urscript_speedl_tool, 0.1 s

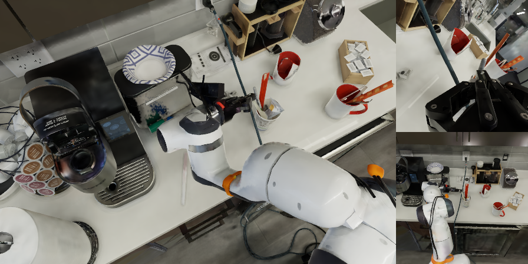R 170 744 482, 77 27 57, 59 -64 -50, 5. Camera 902, 0 90 43, 100 0 0

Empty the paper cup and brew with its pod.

speedl(in_tool([0.047, 0.011, -0.019, 0.00, 0.00, 0.00]), a=5)
rq_move(255)
